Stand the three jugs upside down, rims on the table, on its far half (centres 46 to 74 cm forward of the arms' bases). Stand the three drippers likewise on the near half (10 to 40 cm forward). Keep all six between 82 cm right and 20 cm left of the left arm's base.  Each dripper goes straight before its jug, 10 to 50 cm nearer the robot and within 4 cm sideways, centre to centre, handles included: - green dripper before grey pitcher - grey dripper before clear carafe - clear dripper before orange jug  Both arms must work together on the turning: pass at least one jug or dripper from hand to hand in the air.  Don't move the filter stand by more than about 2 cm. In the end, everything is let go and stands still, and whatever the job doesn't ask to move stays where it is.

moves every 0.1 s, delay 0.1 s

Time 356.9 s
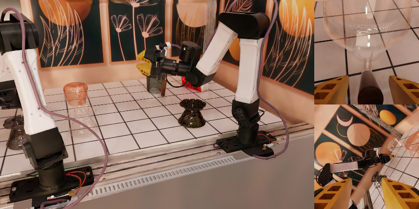C523 R481559494401485505490584553041 L368602493487562578598499517053

L508437470
L512436474500503501500
L514448480498504499500
L511451485498503499500
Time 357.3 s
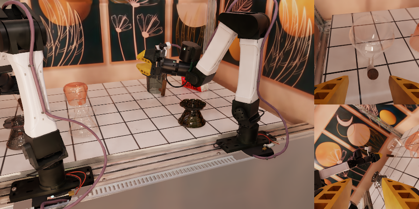C523 R481559494401485505490584553041 L367584485484559579598500520053

L510458487498503500500
L510463488498503500500
L509474491499503501500
L508483493
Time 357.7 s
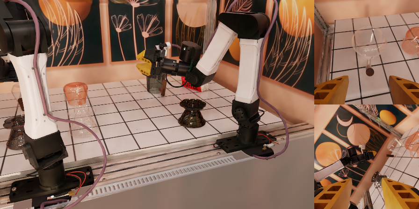C523 R481559494401485505490584553041 L368574483485561578598499519053

L507488495500503502500
L505487496501502503500
L504485497502502503500
L504485498502502503500
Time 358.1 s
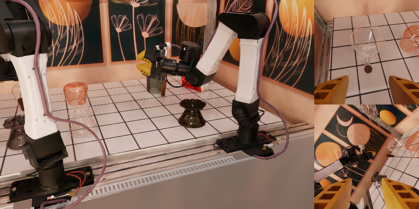C523 R481559494401485505490584553041 L370573481487562577598498519053

L503486499502502503500
L501490500501502503500
L500494501
L500498500
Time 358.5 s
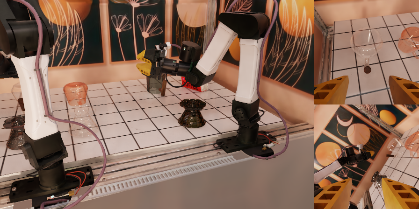C523 R481559494401485505490584553041 L370569481486561578599500517053

hold
hold
hold
hold
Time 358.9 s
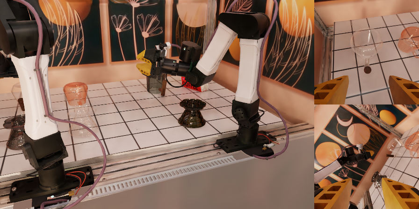C523 R481559494401485505490584553041 L370569481486561578599501516053

hold
hold
hold
hold
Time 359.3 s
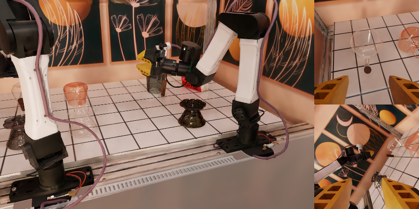C523 R481559494401485505490584553041 L370569481486561578599501516053

hold
hold
hold
hold
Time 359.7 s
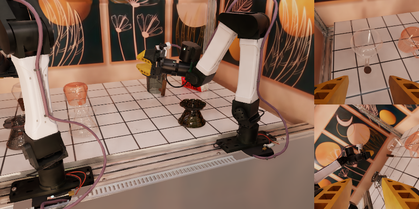C523 R481559494401485505490584553041 L370569481486561578599501516053

done
